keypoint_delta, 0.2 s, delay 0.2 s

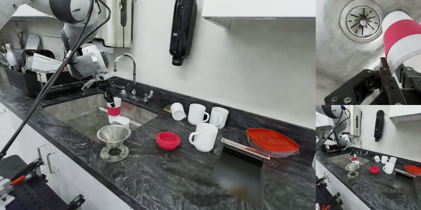R -241 381 883, 33 94 8, -11 -4 99, 13. Camera 378, 3 38 93, 100 -9 0

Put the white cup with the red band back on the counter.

R500489499498500513501501488
